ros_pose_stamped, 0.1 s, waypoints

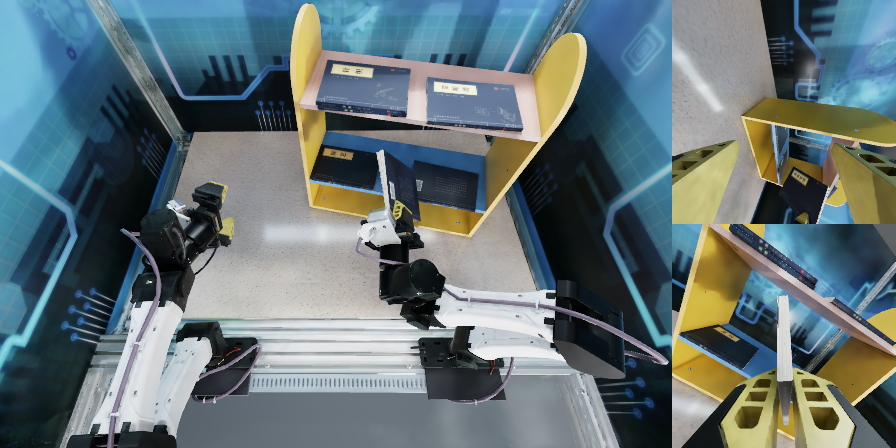R 248 -120 298, 99 -8 12, -13 -83 54, 8. L 287 257 247, 90 -31 -30, 28 -10 95, 92. Camera -113 1 849, 50 0 -86, 0 -100 -1
right_pose: {position: {x: 0.2481, y: -0.1197, z: 0.2983}, orientation: {x: 0.644, y: 0.164, z: 0.707, w: 0.242}}
right_gripper: {position: 0.0079}
left_pose: {position: {x: 0.2866, y: 0.2567, z: 0.2470}, orientation: {x: 0.655, y: 0.470, z: 0.345, w: 0.481}}
left_gripper: {position: 0.0921}

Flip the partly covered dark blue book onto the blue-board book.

right_pose: {position: {x: 0.2819, y: -0.1671, z: 0.2533}, orientation: {x: 0.623, y: 0.293, z: 0.543, w: 0.481}}
right_gripper: {position: 0.0000}
left_pose: {position: {x: 0.2983, y: 0.2842, z: 0.2692}, orientation: {x: 0.648, y: 0.479, z: 0.352, w: 0.476}}
left_gripper: {position: 0.0930}
